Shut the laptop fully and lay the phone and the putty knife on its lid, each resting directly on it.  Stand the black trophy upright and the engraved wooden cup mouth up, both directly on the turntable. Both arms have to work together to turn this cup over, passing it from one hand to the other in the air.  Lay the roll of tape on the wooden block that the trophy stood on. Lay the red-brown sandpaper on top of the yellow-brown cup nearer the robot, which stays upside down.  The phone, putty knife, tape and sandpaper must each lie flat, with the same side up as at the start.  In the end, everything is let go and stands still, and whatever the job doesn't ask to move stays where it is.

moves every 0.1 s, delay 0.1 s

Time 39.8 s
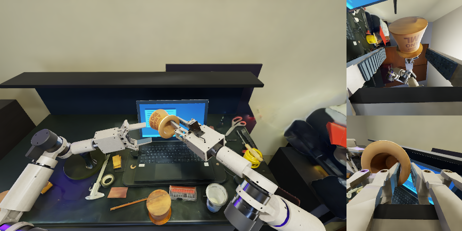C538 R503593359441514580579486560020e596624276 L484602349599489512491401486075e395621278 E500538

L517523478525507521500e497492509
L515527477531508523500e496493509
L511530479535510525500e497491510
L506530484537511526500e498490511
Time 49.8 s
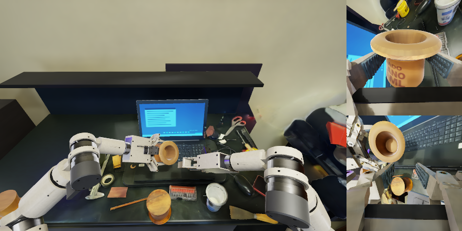C538 R513626326446576537584550520044e590617282 L497628348564565541497555417072e407616283 E500538

R512530455495482485500e512496506
R519531452495479483500e512496507
R528532449494477482500e514496506
R537533447493477481500e515496506
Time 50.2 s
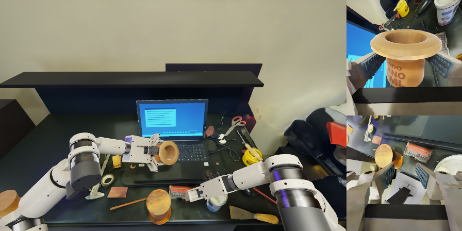C538 R522641305460590514584531544044e596616284 L497628348564565541497555417072e407616283 E500538

R545531448493476480500e515495506
R553527449492474478500e515494506
R559522453491474478500e514494506
R562516460492476480500e515495505
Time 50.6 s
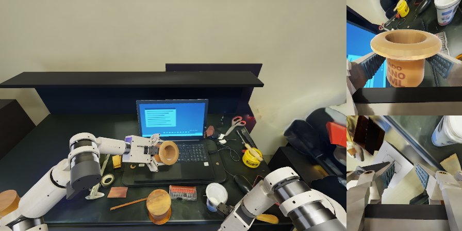C538 R542652285486599495571514569044e601614287 L497628348564565541497555417072e407616283 E500538

R565511464492476480500e515495504
R565505469491477480500e513495504
R559500477491479482500e512495503
R554496482492481485500e511496503
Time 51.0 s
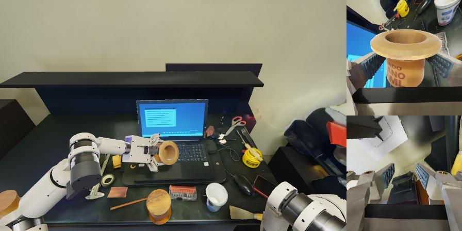C538 R574655269526595483541506591044e608612289 L497628348564565541497555417072e407616283 E500538

R547494486493484487500e510497502
R537494491494487489500e508497502
R526495494495491492500e505498501
R515497497497495496500e504499500
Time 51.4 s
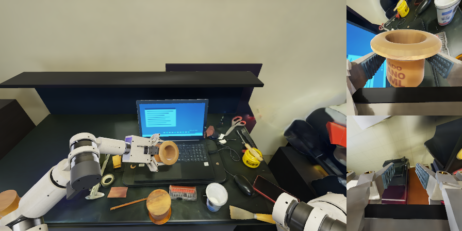C538 R590653265543588482524508597044e611610290 L497628348564565541497555417072e407616283 E500538

R505499499e502499500
hold
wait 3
L496501503499499500490e497501500
L483506510497497498490e489503499
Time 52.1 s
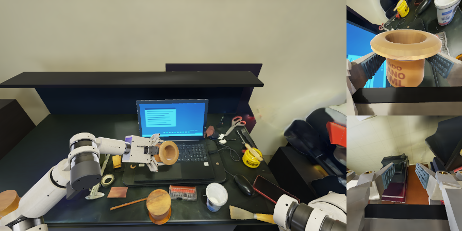C538 R593653265546587481521509597044e612610290 L496628349564565541498555416072e405617283 E500538

L467510518494494496490e478506498
L451512525492491494490e469506497
L437509532492489492490e460506494
L425503535493487490490e455504492
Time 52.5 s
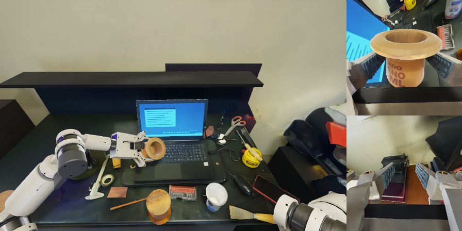C538 R593653265546587481521509597044e612610290 L476632359565563542514545412072e394618281 E500538

L414494537495485488490e452502489
L407484537498483487490e451500486
L403472534501483487490e452497484
L405464527504484489490e456493484
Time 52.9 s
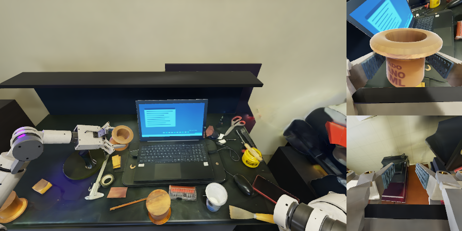C538 R593653265546587481521509597044e612610290 L441627372565553554539537416072e376618276 E500538

L408457522507485489490e460492483
L420455514508487491490e466492484
L432457508508489493490e472491486
L451466503507493496490e480493490
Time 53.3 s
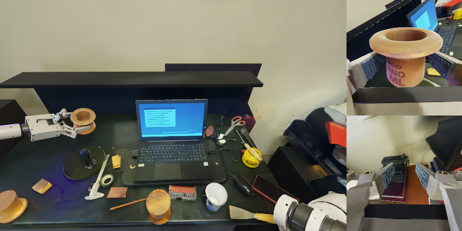C538 R593653265546587481521509597044e612610290 L404608379559537572562537431072e360615269 E500538

L472480501504496498490e489496494
L490493500e496499498
L498499500
hold
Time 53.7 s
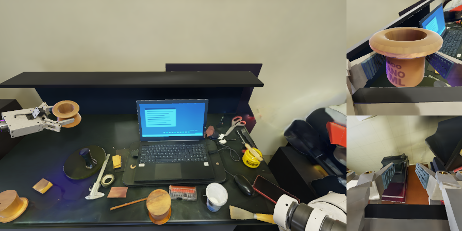C538 R593653265546587481521509597044e612610290 L394600379556531577567539436072e356614266 E500538

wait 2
L495512503499498497490e506507497
L483545509495493489490e522524490
L473588509490488482490e538538481
L473618497486485479490e547542473
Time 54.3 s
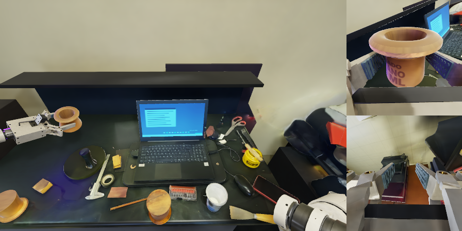C538 R593653265546587482521509597044e612610290 L386620382552528581578524442072e364622262 E500538

L481621482485485481490e546536470
L492583480490490488490e531522478
L499534490496496495490e512508490
L501506498
